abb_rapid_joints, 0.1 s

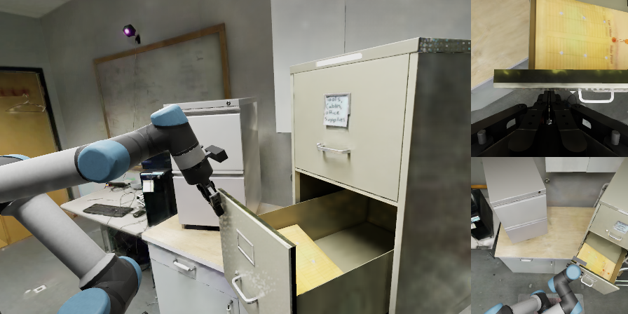R joints -240 -125 116 -99 -80 -27, 310 -182 392, 30 -19 -93, -52 -86 0, 1. Camera -190 -596 690, 80 55 -23, 55 -83 -8
MoveAbsJ [-239.6,-125.1,115.6,-99.0,-80.4,-27.0], vmax, fine, tool0;
g_MoveTo 1.4;

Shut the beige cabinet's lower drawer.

MoveAbsJ [-237.5,-121.6,114.8,-103.3,-80.3,-24.7], vmax, fine, tool0;
g_MoveTo 0.0;
